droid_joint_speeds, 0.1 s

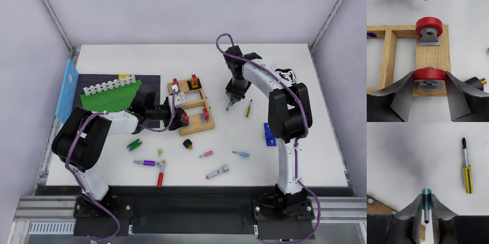R joints 19 124 101 -56 13 52, 423 -170 54, 26 -15 -95, -56 -83 -2, 13. L joints -26 101 45 25 45 23, 322 30 77, 23 -90 -38, -97 -25 0, 46. Camera -181 12 955, 48 2 -88, 1 -100 -2

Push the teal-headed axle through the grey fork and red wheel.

[0.12, 0.01, 0.08, -0.38, 0.08, 0.89, 1.00, 0.00, 0.00, 0.00, 0.00, 0.00, 0.00, 0.60]
